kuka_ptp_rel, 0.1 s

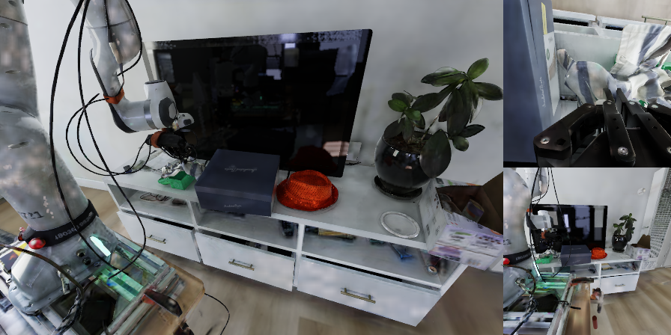R joints -14 17 19 -149 -29 173 17, 449 90 166, 11 4 -99, -28 96 1, 9. Camera -94 -582 640, 71 43 -55, 48 -87 -6

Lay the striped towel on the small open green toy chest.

PTP_REL {A1 0.50, A2 0.38, A3 -0.68, A4 0.12, A5 -0.48, A6 0.25, A7 0.30}
GRIP(0.2)
